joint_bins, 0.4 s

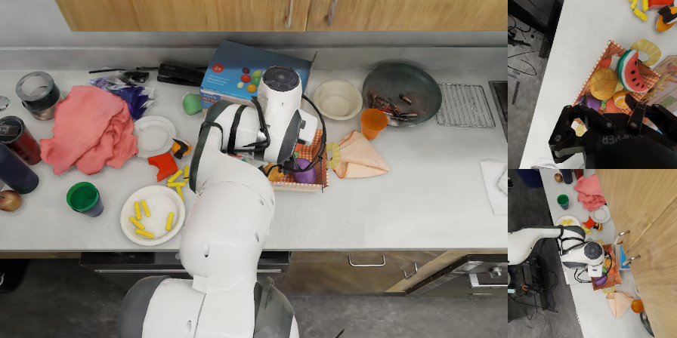R joints 7 24 -17 -99 9 126 47, 670 -86 146, 6 0 -100, 87 50 6, 88. Camera 157 -56 1073, 46 2 -89, 4 -100 0

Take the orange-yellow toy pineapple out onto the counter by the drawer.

127 144 128 138 130 125 128 255
